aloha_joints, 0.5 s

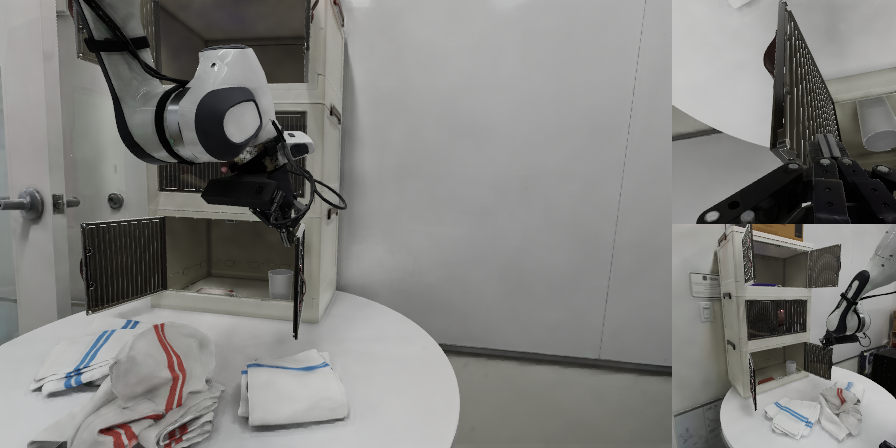R joints -13 26 -1 -125 1 182 1, 668 -163 237, 51 -14 -85, 28 96 0, 0. Camera 47 -354 347, 98 16 -12, 16 -99 3
[-0.218, 0.454, -0.018, -2.173, 0.024, 3.176, 0.018, 0.01]

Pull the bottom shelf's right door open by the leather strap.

[-0.248, 0.448, -0.004, -2.176, 0.026, 3.144, 0.001, 0.00]
